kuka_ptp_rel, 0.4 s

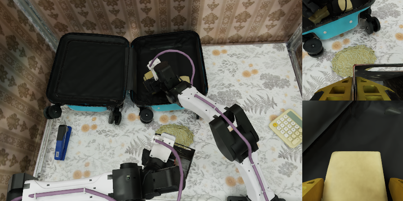R joints 36 134 102 -6 2 0, 505 75 78, 64 44 -63, 58 -81 2, 71. L joints -83 77 62 -45 -43 -49, 167 18 201, 73 -24 -64, -32 -95 0, 2. Camera 14 -12 898, 41 11 -90, 5 -99 -10

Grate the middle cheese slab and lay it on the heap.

R: PTP_REL {A1 0.47, A2 0.13, A3 0.16, A4 0.05, A5 1.43, A6 0.61}
R: GRIP(64.1)
L: GRIP(0.0)
